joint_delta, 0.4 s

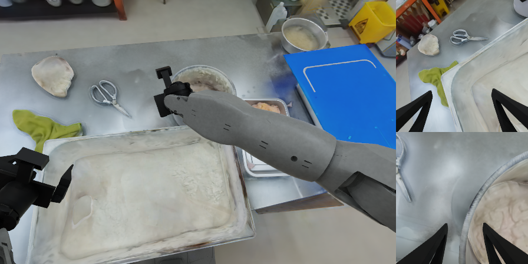R joints -60 -35 83 90 -106 -36 -48, 662 -51 99, 47 14 -87, 30 -95 1, 53. L joints -20 1 5 -136 -52 47 50, 451 239 190, 79 -3 -62, -34 -85 -39, 89. Camera 321 -70 663, 37 -11 -92, -8 -99 8

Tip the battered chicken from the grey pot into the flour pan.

R500500497500500500503498 L500500500500500500500499
